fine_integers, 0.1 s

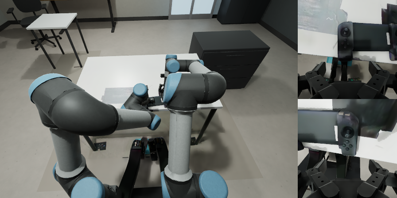R 622 -165 85, -43 6 -90, 12 -99 -12, 85. L 548 10 86, 39 -7 -92, 11 -99 12, 85. Camera -115 9 894, 66 -3 -75, -5 -100 -1
62180,-16461,8453,-29672,-2130,6558,8490,54807,992,8553,29757,2031,5933,8489

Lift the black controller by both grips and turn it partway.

61801,-16457,7557,-29700,-2133,6455,6200,55186,1085,7658,29786,2138,5842,6200
